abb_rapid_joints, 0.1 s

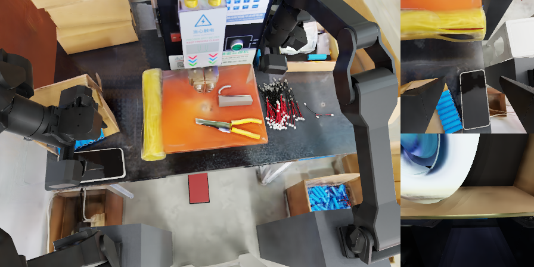R joints 12 148 133 -71 -10 105, 495 -134 14, 3 18 -98, -100 5 -2, 63. L joints 16 83 62 -77 24 110, 219 261 126, -1 -43 -90, -100 3 0, 83. Camera 26 69 641, 37 -3 -93, -7 -100 0
T_ROB_R: MoveAbsJ [11.8,148.3,132.7,-70.7,-10.1,105.0], vmax, fine, tool0;
T_ROB_R: g_MoveTo 63.3;
T_ROB_L: MoveAbsJ [16.3,83.2,61.9,-76.8,24.3,110.0], vmax, fine, tool0;
T_ROB_L: g_MoveTo 83.5;

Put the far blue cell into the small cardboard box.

T_ROB_R: MoveAbsJ [11.8,148.4,133.0,-71.0,-10.2,105.0], vmax, fine, tool0;
T_ROB_R: g_MoveTo 38.2;
T_ROB_L: g_MoveTo 84.2;
